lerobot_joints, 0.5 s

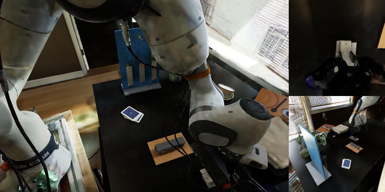R joints -16 42 -14 -114 21 155 -34, 502 -306 22, 0 0 -100, 18 98 0, 31. Camera 160 -400 626, 37 66 -65, 86 -51 -2
{"j1.pos": -16.4, "j2.pos": 42.3, "j3.pos": -13.5, "j4.pos": -114.3, "j5.pos": 21.2, "j6.pos": 154.6, "j7.pos": -34.3, "grip.pos": 35}

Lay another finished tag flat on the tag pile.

{"j1.pos": -16.4, "j2.pos": 42.3, "j3.pos": -13.5, "j4.pos": -114.4, "j5.pos": 21.2, "j6.pos": 154.5, "j7.pos": -34.3, "grip.pos": 50}
